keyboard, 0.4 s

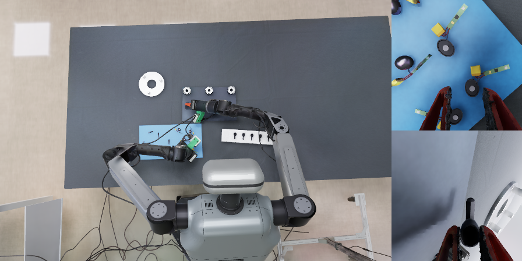R -35 1443 335, -74 63 22, -66 -74 -11, 13. L -31 1442 92, 19 97 15, 72 -4 -69, 24. Camera 1482, 0 99 13, 100 0 0

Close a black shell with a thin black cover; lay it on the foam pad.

R> a1 f3 i1 q1 l1 x13 L> f3 s3 q1 j2
